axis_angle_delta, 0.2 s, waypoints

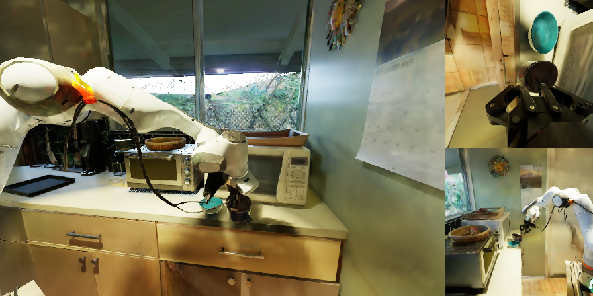R 610 -315 325, 41 16 -90, 85 30 44, 31. Camera 25 -580 689, 86 48 -19, 49 -87 0

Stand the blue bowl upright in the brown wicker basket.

position: 0.3 -0.3 -0.9; rotation: -0.37 0.87 -0.34 8.5; gripper: 3.2
